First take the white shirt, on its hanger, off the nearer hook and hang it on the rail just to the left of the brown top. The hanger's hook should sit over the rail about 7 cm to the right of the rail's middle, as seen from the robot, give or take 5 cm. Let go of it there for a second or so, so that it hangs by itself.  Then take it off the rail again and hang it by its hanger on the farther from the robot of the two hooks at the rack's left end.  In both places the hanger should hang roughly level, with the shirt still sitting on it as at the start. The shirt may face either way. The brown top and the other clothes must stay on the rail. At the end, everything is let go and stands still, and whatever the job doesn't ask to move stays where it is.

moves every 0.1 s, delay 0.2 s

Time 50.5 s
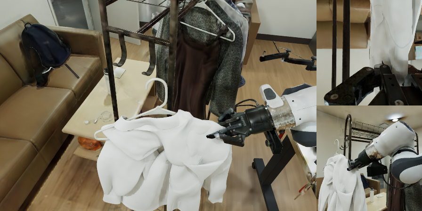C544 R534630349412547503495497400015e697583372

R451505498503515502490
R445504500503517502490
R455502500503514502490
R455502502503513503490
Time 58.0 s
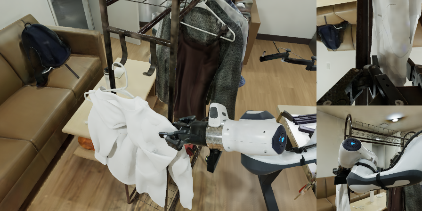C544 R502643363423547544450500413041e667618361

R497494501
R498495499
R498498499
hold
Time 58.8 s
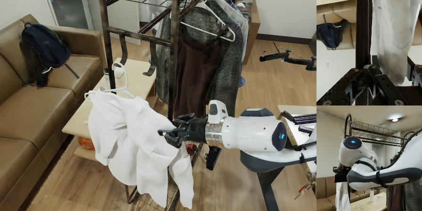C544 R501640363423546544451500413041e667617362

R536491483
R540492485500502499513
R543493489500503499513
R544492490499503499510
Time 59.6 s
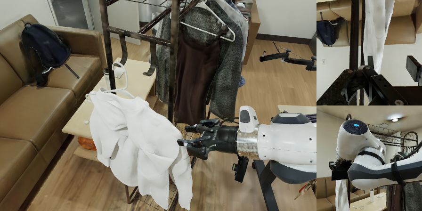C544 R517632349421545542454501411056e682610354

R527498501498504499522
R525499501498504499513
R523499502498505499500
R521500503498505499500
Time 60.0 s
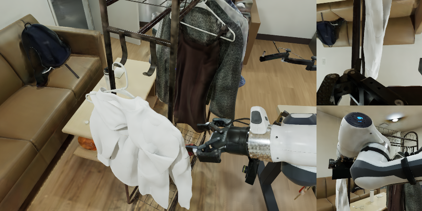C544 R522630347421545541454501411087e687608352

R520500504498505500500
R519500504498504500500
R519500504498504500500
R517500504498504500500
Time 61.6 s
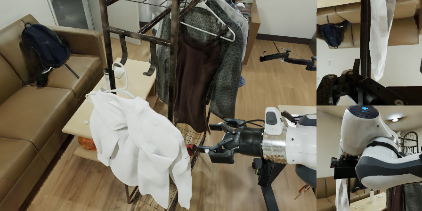C544 R530630346423546544450500413088e694606350

hold
hold
hold
hold
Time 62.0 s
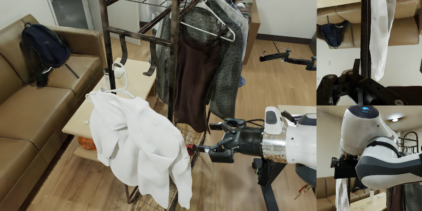C544 R530629346423546544450500413088e694606350

hold
hold
hold
hold
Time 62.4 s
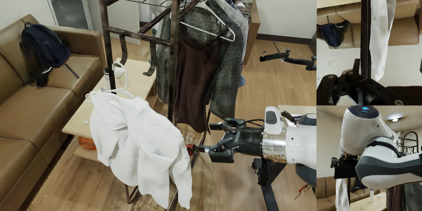C544 R530629346423546544450500413088e694606350

hold
hold
hold
hold
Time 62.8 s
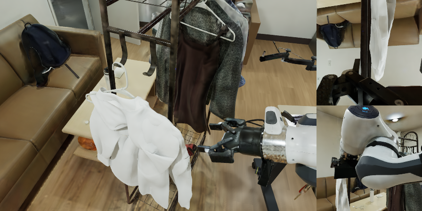C544 R530629346423546544450500413088e694606350

done
